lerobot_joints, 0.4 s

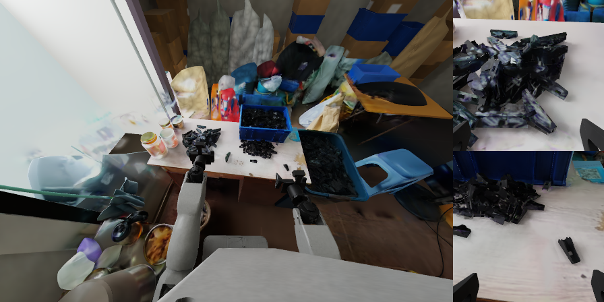R joints 32 -3 -3 126 -3 -27 0, 438 -246 96, 92 -1 -39, -1 -100 1, 89. L joints -9 3 -4 -110 2 33 -4, 591 201 102, 92 0 -39, -1 -100 -4, 89. Torso joints -310. Camera 158 58 714, 57 1 -82, 0 -100 -1
{"right_j1.pos": 31.9, "right_j2.pos": -2.9, "right_j3.pos": -2.7, "right_j4.pos": 125.5, "right_j5.pos": -3.2, "right_j6.pos": -26.5, "right_j7.pos": 0.3, "right_grip.pos": 99, "left_j1.pos": -9.5, "left_j2.pos": 2.8, "left_j3.pos": -3.8, "left_j4.pos": -109.8, "left_j5.pos": 1.5, "left_j6.pos": 32.9, "left_j7.pos": -4.3, "left_grip.pos": 99, "t1.pos": -310.0}

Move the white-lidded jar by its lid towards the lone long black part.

{"right_j1.pos": 31.9, "right_j2.pos": -2.9, "right_j3.pos": -2.7, "right_j4.pos": 125.5, "right_j5.pos": -3.2, "right_j6.pos": -26.5, "right_j7.pos": 0.3, "right_grip.pos": 99, "left_j1.pos": 13.5, "left_j2.pos": 10.1, "left_j3.pos": -10.8, "left_j4.pos": -92.1, "left_j5.pos": -2.7, "left_j6.pos": 45.1, "left_j7.pos": 1.7, "left_grip.pos": 99, "t1.pos": -310.0}
